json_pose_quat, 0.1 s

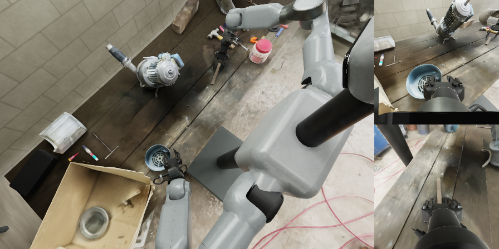R 456 -351 12, -16 48 -86, 95 32 0, 46. L 340 261 55, 62 -35 -70, -50 -87 0, 47. Camera 191 289 956, 18 -22 -96, -78 -63 0
{"right": {"position": [0.456, -0.351, 0.012], "rotation": [0.211, -0.562, -0.785, -0.153], "gripper": 0.046}, "left": {"position": [0.340, 0.261, 0.055], "rotation": [0.099, 0.892, -0.238, 0.371], "gripper": 0.047}}

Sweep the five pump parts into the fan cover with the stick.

{"left": {"position": [0.339, 0.261, 0.056], "rotation": [0.098, 0.892, -0.238, 0.372], "gripper": 0.046}}
